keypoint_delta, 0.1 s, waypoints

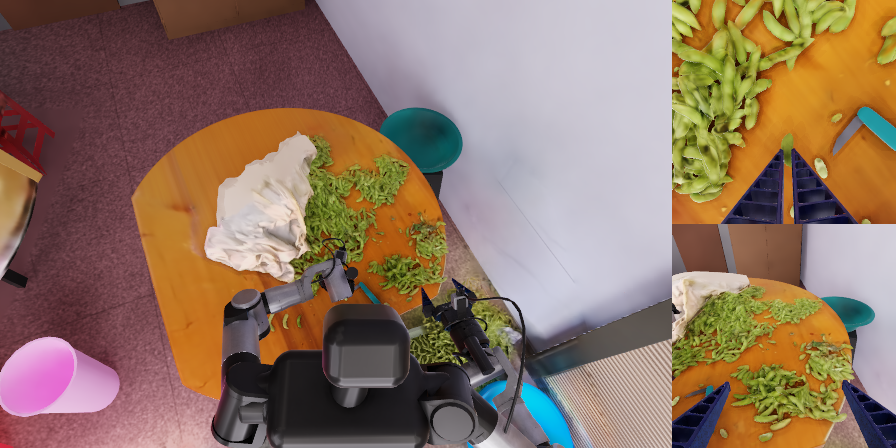R 350 1184 432, -28 25 93, 96 -1 29, 103. L 35 1366 499, 6 94 34, 98 0 -19, 9. Camera 1408, 2 88 48, 100 -2 0

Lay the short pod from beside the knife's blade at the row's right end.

L483499468495499502503500499
